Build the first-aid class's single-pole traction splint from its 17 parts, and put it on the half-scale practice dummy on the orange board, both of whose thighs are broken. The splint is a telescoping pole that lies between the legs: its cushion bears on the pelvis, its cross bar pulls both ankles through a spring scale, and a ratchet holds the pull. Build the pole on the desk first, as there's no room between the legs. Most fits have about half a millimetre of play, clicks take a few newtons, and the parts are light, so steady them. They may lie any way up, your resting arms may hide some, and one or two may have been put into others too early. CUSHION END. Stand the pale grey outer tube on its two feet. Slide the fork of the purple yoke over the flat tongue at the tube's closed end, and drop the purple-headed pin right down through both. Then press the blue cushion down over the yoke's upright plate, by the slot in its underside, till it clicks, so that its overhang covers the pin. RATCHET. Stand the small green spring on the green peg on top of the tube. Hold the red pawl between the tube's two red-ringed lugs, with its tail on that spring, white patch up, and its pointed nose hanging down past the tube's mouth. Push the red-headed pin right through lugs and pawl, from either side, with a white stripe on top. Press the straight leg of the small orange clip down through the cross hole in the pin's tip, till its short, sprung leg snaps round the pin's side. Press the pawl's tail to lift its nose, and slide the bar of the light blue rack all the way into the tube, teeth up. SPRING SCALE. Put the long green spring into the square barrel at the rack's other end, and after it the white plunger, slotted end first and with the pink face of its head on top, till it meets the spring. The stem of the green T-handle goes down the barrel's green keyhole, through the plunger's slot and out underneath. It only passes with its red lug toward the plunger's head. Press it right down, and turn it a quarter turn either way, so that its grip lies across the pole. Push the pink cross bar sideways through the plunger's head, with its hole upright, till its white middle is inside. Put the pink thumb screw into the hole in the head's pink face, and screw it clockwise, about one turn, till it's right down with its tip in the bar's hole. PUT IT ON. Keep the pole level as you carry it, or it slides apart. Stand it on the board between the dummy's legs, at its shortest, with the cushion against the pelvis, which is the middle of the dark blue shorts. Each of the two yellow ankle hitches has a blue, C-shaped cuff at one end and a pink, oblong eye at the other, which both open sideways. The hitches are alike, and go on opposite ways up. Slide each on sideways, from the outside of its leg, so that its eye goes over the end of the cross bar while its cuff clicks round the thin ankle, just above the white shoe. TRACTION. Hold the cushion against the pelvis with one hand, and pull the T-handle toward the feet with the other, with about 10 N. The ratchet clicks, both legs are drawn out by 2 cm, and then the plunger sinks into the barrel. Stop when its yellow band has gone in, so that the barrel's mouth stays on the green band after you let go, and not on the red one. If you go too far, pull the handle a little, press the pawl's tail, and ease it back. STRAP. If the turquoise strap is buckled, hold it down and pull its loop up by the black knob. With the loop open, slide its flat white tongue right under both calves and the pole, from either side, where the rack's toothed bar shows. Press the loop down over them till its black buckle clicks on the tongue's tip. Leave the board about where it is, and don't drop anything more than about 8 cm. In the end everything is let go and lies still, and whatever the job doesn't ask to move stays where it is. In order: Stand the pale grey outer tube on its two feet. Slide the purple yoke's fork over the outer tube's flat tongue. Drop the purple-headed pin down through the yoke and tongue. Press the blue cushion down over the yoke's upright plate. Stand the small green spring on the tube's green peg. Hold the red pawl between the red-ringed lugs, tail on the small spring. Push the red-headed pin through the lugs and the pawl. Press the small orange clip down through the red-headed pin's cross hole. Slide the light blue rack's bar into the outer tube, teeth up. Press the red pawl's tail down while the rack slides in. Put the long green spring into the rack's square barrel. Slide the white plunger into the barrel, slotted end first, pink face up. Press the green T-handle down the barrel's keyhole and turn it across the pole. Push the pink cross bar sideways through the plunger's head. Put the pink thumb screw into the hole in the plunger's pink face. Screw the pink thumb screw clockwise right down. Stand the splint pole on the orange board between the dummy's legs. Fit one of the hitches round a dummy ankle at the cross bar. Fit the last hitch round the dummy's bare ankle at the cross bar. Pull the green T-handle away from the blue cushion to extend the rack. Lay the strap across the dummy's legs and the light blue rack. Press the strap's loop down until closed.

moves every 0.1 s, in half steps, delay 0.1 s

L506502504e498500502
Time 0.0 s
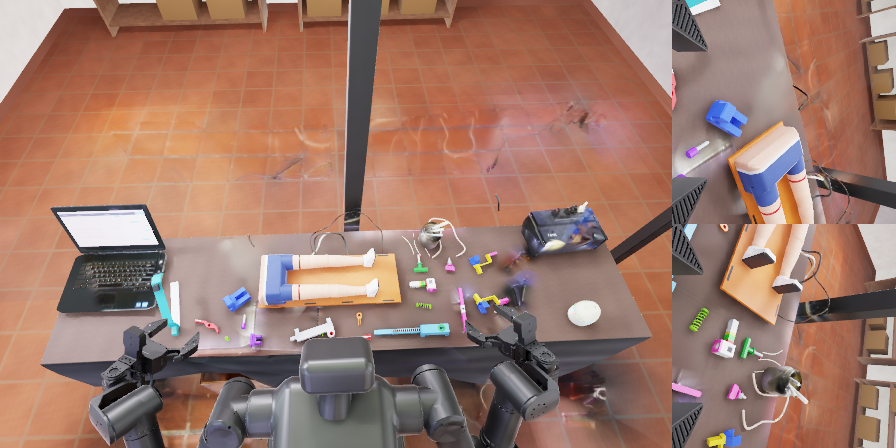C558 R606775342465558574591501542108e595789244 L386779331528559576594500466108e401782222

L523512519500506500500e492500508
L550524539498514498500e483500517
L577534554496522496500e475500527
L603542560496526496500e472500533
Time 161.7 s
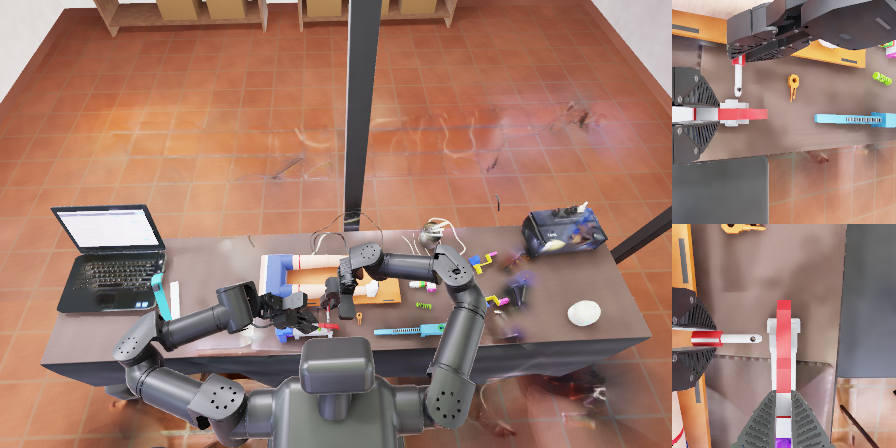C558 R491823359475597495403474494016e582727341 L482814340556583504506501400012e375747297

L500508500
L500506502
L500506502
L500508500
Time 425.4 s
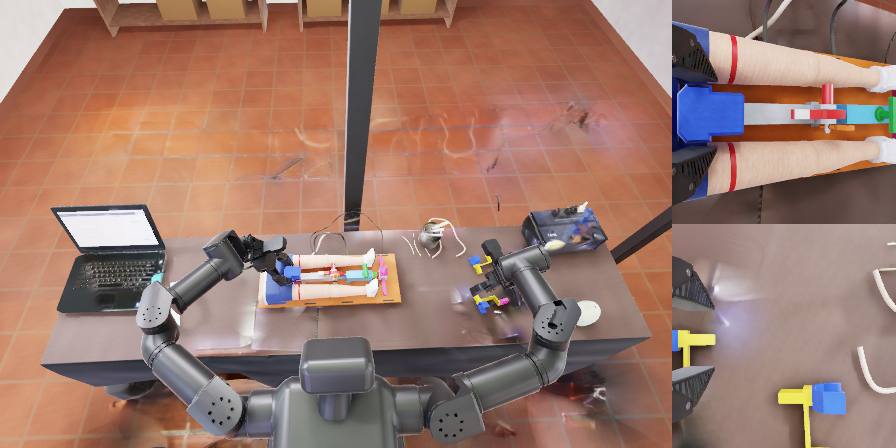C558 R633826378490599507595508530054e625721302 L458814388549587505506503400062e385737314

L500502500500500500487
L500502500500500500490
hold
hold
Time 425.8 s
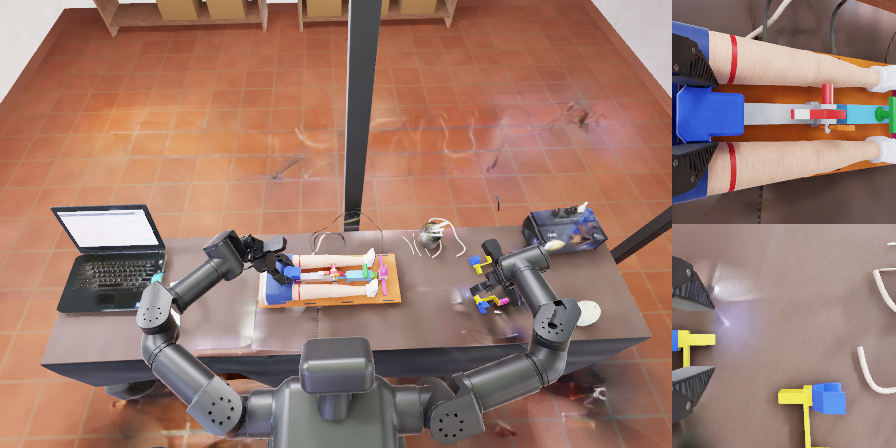C558 R633826378490599507595508530054e625721302 L458814388549587505506503400052e385738314

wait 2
L500502500500500500489
L500502500500500500489
L500502500500500500490
hold
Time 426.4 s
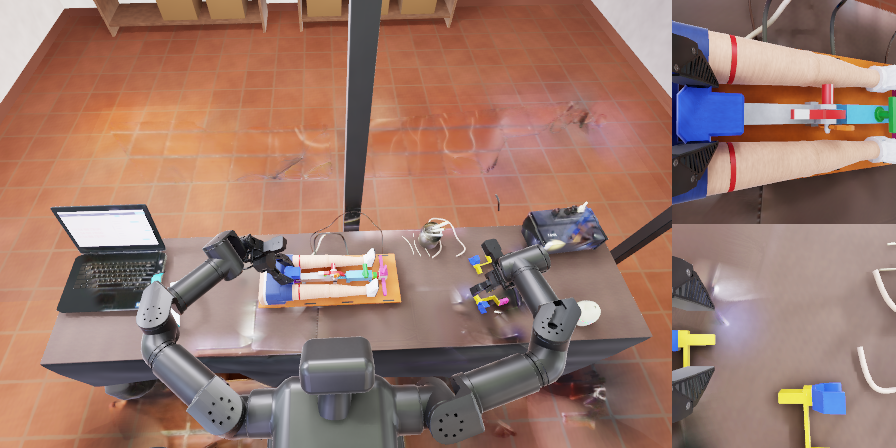C558 R633826378490599507595508530054e625721303 L458814388549587505506503400052e385738314

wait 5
R500510504500502500471
R500520506500502502471
R500526504498500500477
R498528502498500500491
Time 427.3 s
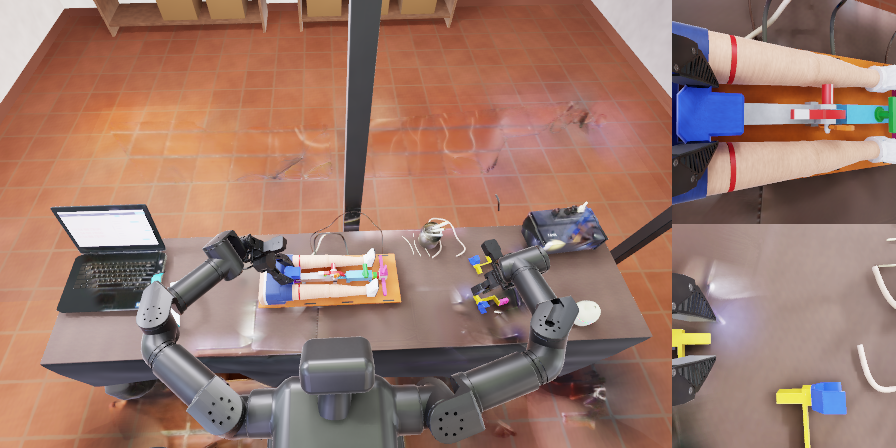C558 R633829378489599507595508529028e625722304 L458814388549587505506503400052e385738314

R496530502
R498530502
R498522502
R498514502
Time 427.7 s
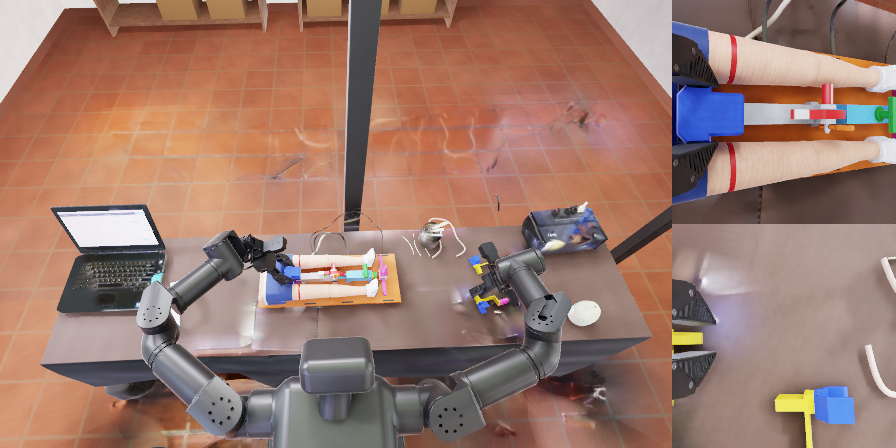C558 R632834378489599507595509529026e624723306 L458814388549587505506503400052e385738314

R498508502
R498506502
R498502502500500500484
R500500502500500500484
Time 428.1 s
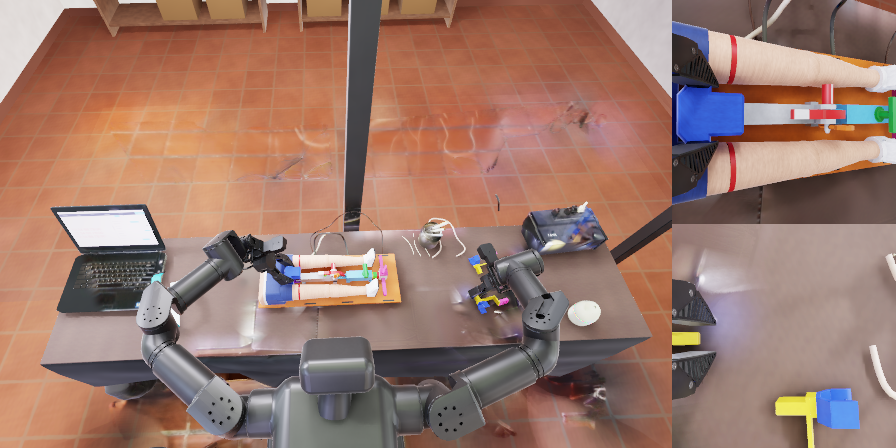C558 R632836378489599507595509529022e623724307 L458814388549587505506503400052e385738314

R500498504502500500488
hold
hold
hold
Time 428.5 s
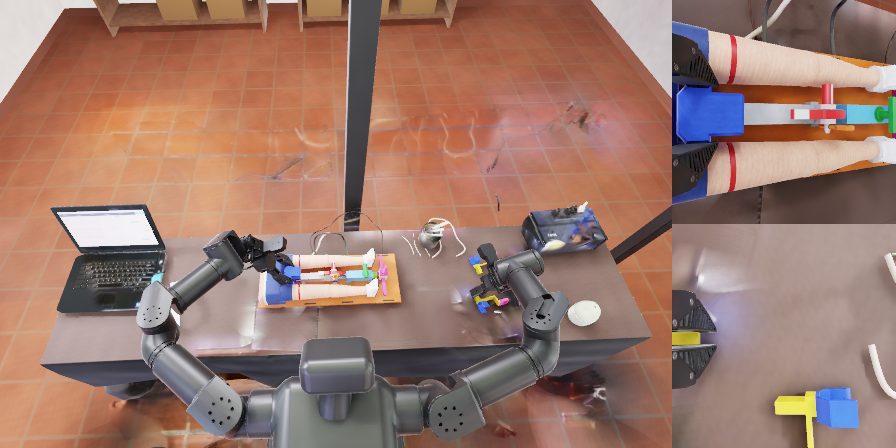C558 R632835379489599507595508529012e623724307 L458814388549587505506503400052e385738314

hold
R500500500500500500493
R500500500500500500493
R500500500500500500494
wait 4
R500496500
R500490500
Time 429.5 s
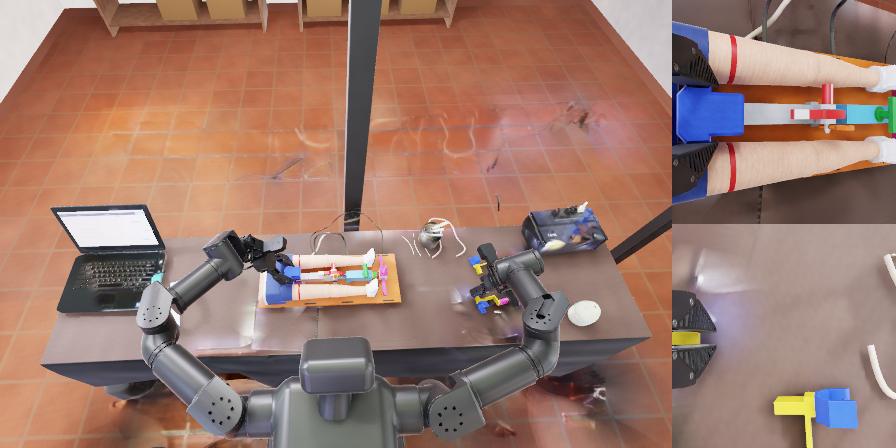C558 R632835379489599508595508529012e624723306 L458814388549587505506503400052e385738314

R500466498
R500442498
R500422504
R500412504
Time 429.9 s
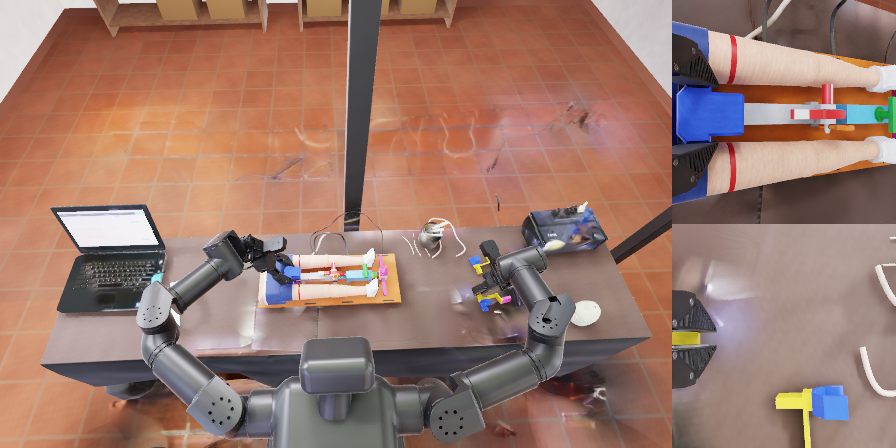C558 R632825378489599507595508529012e625721304 L458814388549587505506503400052e385738314

R500410504
R498410504
R500410504
R500408504
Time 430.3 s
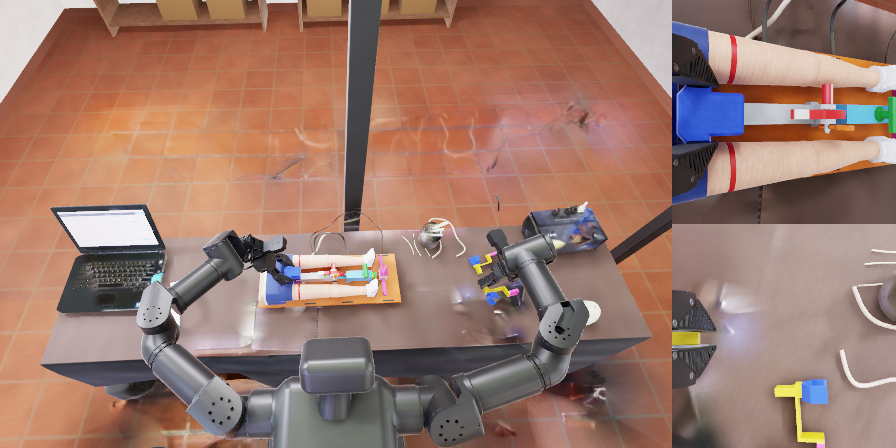C558 R632807378489599507595509529012e625716301 L458814388549587505506503400052e385738314

R500444504
R500480504
hold
hold
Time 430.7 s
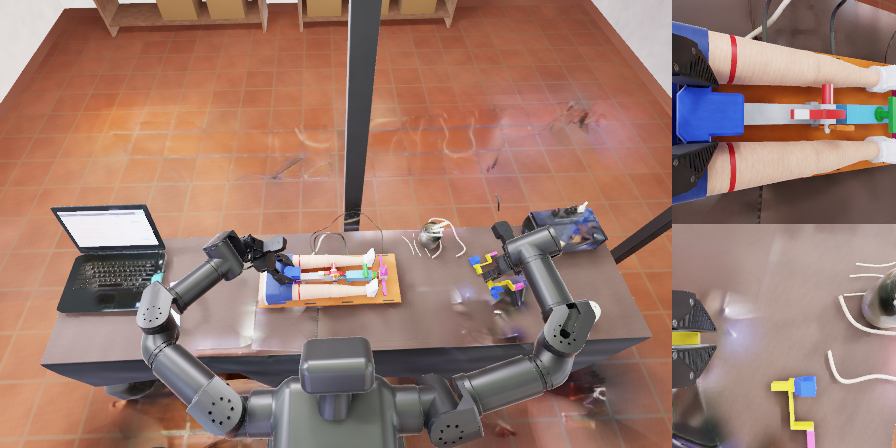C558 R631800379489599508595508529012e625714300 L458814388549587505506503400052e385738314

hold
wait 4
R500496508500500498490e496496506
R496486530504498494490e489486517
R489472563511498491490e478474533
